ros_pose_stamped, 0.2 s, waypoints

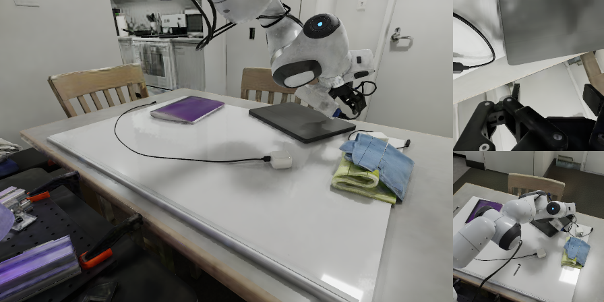R 869 -285 77, 73 -8 -67, 34 91 25, 82. Camera 43 -451 312, 70 55 -46, 61 -79 -1
pose: {position: {x: 0.8689, y: -0.2854, z: 0.0769}, orientation: {x: 0.210, y: 0.891, z: 0.048, w: 0.400}}
gripper: {position: 0.0825}

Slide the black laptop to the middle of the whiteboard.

pose: {position: {x: 0.8747, y: -0.2909, z: 0.0690}, orientation: {x: 0.215, y: 0.885, z: 0.048, w: 0.409}}
gripper: {position: 0.0831}
